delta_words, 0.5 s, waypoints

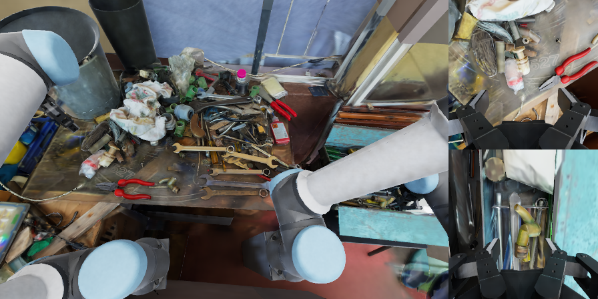R 690 738 197, -1 100 -1, -7 -1 -100, 56. L -435 443 325, 0 100 0, 80 0 -61, 85. Camera 706, 2 88 48, 100 -3 0

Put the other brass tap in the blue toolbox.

R right 1 up 11 tipaway 0 open 1 L down 1 tipaway 0
